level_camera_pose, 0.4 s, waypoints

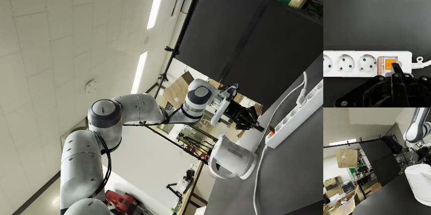R 365 251 784, -19 97 -16, -56 3 83, 0. Camera 337, 28 -17 94, 52 85 0
R591563446481597484444503583000

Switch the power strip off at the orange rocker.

R593563447480597486443500582000
